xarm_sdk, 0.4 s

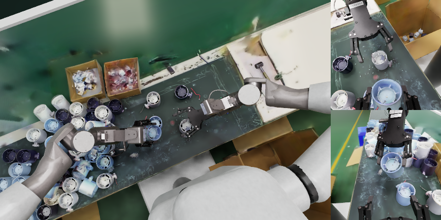R 266 -61 143, 6 91 -40, 100 -6 1, 70. L 276 42 156, -19 -77 -61, -92 35 -16, 56. Camera 152 48 983, 21 -9 -97, -40 -91 0
right.set_servo_cartesian([266.4, -61.2, 143.3, 178.2, -66.1, 88.3])
right.set_gripper_position(844)
left.set_servo_cartesian([276.3, 41.5, 156.1, -165.6, -51.0, -122.0])
left.set_gripper_position(673)

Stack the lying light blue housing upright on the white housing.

right.set_servo_cartesian([266.0, -54.4, 145.6, 178.9, -69.8, 87.5])
left.set_servo_cartesian([273.1, 32.2, 160.0, -167.7, -57.5, -115.5])
left.set_gripper_position(490)
